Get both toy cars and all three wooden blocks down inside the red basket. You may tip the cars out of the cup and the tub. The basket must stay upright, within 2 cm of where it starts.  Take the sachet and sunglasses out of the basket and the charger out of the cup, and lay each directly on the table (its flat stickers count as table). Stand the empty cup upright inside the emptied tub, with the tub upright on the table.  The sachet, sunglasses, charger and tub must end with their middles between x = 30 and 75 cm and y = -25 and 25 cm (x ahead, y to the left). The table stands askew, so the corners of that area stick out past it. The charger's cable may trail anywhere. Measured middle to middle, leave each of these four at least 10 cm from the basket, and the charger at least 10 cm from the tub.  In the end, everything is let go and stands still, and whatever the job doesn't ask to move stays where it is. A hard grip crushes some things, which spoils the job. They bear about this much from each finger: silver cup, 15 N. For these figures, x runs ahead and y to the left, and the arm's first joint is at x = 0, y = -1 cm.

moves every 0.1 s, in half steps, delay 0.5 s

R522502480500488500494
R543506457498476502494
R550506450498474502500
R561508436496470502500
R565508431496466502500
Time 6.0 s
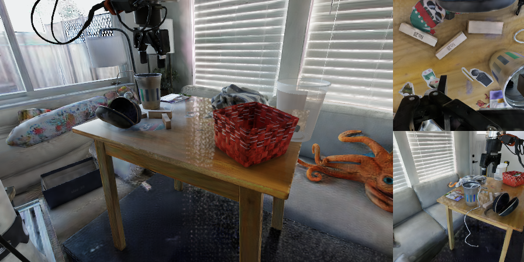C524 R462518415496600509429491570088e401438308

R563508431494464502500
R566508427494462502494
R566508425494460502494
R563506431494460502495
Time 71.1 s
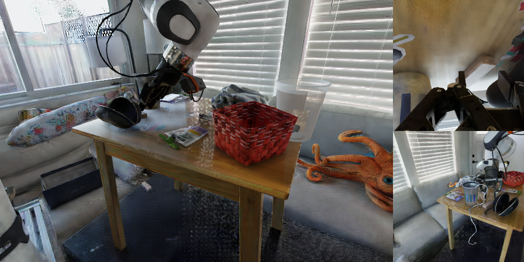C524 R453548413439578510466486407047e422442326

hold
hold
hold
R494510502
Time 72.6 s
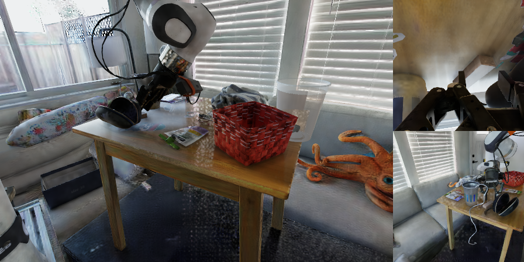C524 R450550412438578511466486407047e421441326

R499506508
R500506506502498500460
R500504504502498500460
R502504502500498500460
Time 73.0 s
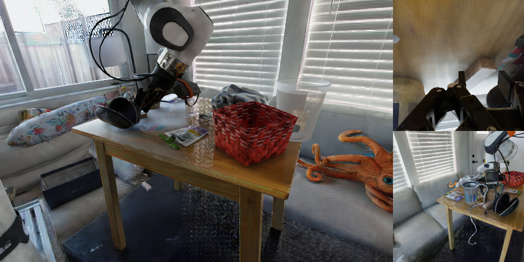C524 R448552412438578511466485407047e421441326

R504504500500500500467
R504504500500500500476
R504504500500500500476
R504504500500500500476
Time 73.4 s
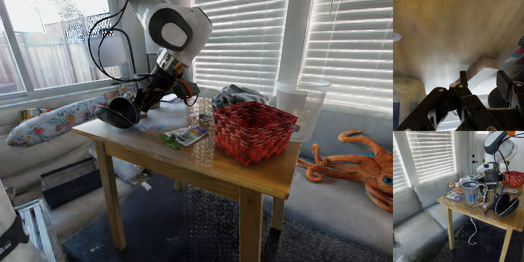C524 R448552413439578511466486407038e421441326

R504504500
R504504500
R504504500
R504504500
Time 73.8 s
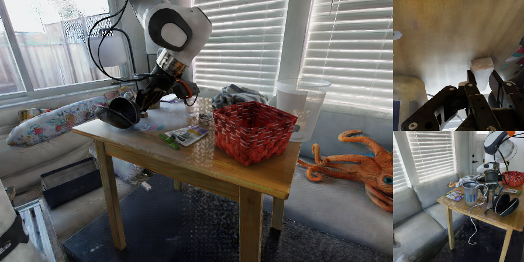C524 R448552413439578511466487407025e421441326

R504504500
R504504500
R504504500
R504504500
R504504500
R504504500
R504504500
R504504500
R504504500
R504504500
R504504500
R504504500
R504504500
R516480497
R528456496
R552428482
R567402467
R572400451496502500490
R571408441494508496490
R561418436492510495490
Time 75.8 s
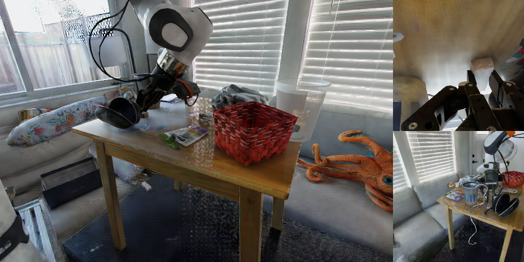C524 R449552413439578512466487407025e421441326

R553428430490514493490
R550432428489518491490
R550434424489522489490
R527444440490516493490
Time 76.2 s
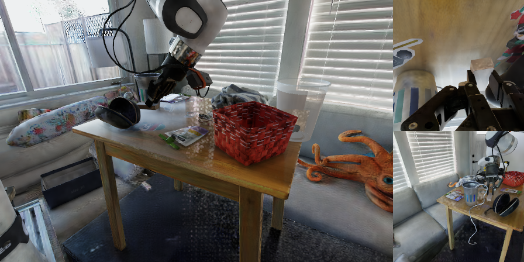C524 R460544411440579513464488407025e422442325

R527444438490518493490
R531444436491520491490
R540444429489522491490
R526448442490518493490
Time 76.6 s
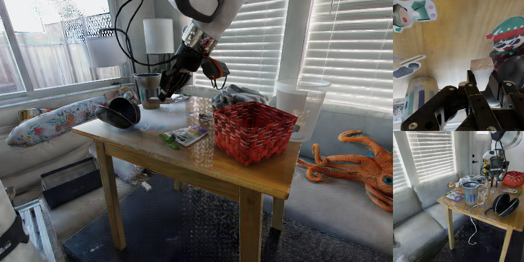C524 R472538403445582516457489410025e422441321

R531448440491518491490
R535446438491520491490
R543444431489522489490
R530450446493518491490
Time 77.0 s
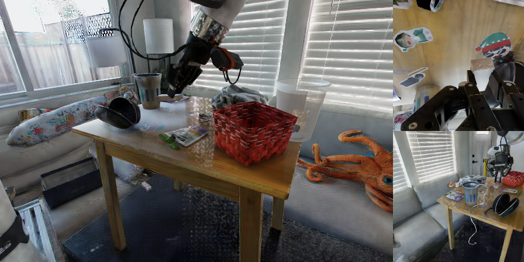C524 R480534395451585519449489415025e420440318

R532448444493520491490
R536448443491522489490
R547446433491524487490
R532452448493520489490
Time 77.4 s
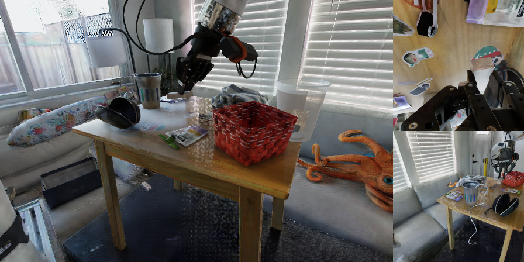C524 R488530388456588520441489420025e419439314

R536452447493520489490
R540452445491522489490
R549448438491524487490
R536454451493520489490
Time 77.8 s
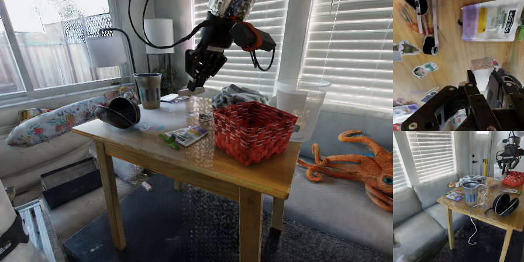C524 R496526380462590522434490426025e418439312

R538462447493522489490
R542468443491524489490
R551472434491526487490
R557486430491528487490
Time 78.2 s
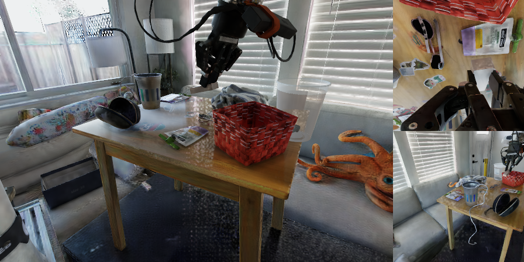C524 R504522373469592523427492432025e417439310

R559500430491528487490
R555510436491526487490
R542538449493522491490
R527558460494518494490
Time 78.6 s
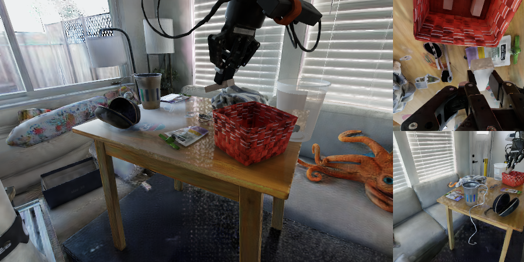C524 R512520366476594523421495439025e417439309

R512556471494514496490
R500562480496510498490
R493558485496506500490
R489552489
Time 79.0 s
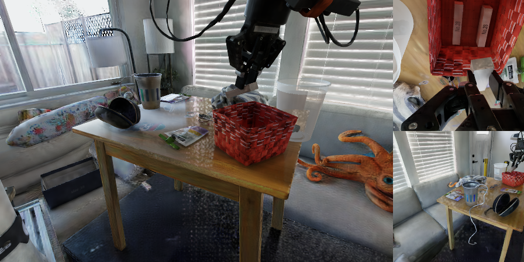C524 R523522356485596523414499449025e418439309

R489546491
R488536493
R488526495
R488516497
